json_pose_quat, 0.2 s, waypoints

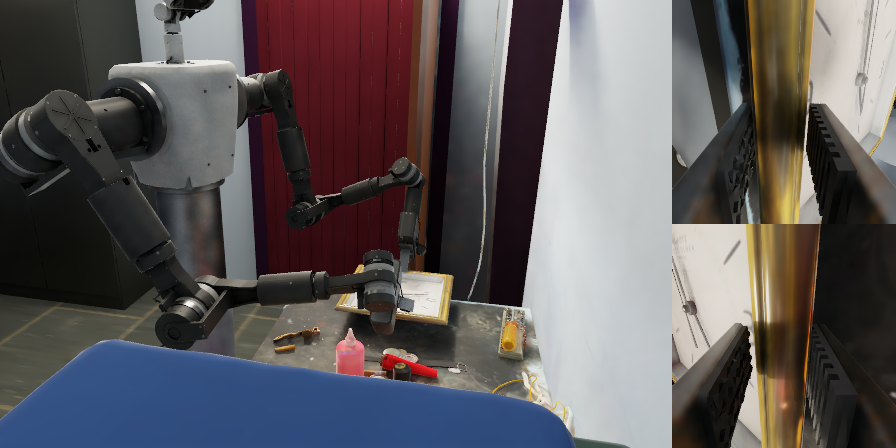R 545 -25 72, -6 66 -75, 6 -75 -66, 23. L 516 224 69, 7 -72 -69, 7 -69 73, 23. Camera 799 -1082 685, -32 88 -34, 94 35 0
{"right": {"position": [0.545, -0.025, 0.072], "rotation": [0.353, -0.935, -0.037, 0.017], "gripper": 0.023}, "left": {"position": [0.516, 0.224, 0.069], "rotation": [0.394, 0.918, 0.045, 0.019], "gripper": 0.023}}

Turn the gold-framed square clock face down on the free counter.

{"right": {"gripper": 0.001}, "left": {"gripper": 0.002}}
